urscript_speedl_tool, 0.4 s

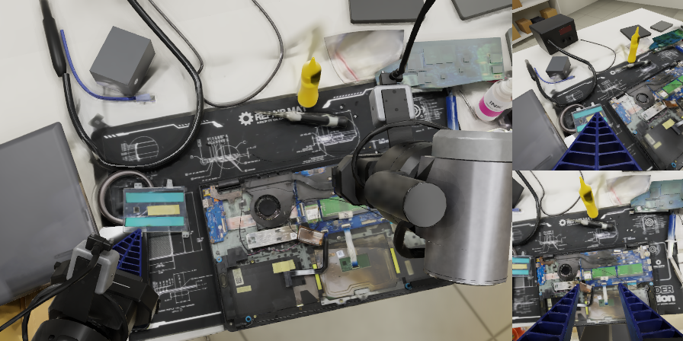R 140 730 221, -14 89 43, 99 10 11, 53. L -149 732 138, 25 47 85, 95 5 -31, 0. Camera 933, 0 96 29, 100 0 0

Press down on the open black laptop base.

speedl(in_tool([-0.074, -0.047, 0.048, -0.12, -0.27, 0.23]), a=5) # right
rq_move(127) # right
speedl(in_tool([-0.069, 0.095, 0.004, -0.24, -0.12, 0.12]), a=5) # left
rq_move(255) # left
